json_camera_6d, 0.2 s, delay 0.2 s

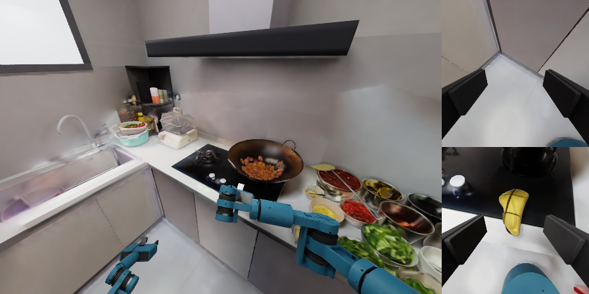R 100 255 766, 25 37 90, 92 19 -34, 71. L -410 557 869, 1 21 98, 100 -2 -1, 72. Base. Camera 701, 1 -87 -50
{"right": {"position": [0.100, 0.255, 0.766], "rotation": [0.297, -0.911, 0.287, 0.920, 0.193, -0.340], "gripper": 0.071}, "left": {"position": [-0.410, 0.557, 0.869], "rotation": [-0.022, -0.977, 0.213, 1.000, -0.024, -0.005], "gripper": 0.072}, "base": [0.000, 0.000, 0.000]}

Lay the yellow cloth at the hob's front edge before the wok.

{"right": {"position": [0.095, 0.240, 0.750], "rotation": [0.299, -0.912, 0.281, 0.920, 0.197, -0.338], "gripper": 0.072}, "left": {"position": [-0.410, 0.557, 0.869], "rotation": [-0.022, -0.977, 0.214, 1.000, -0.023, -0.004], "gripper": 0.072}, "base": [0.000, 0.000, 0.000]}
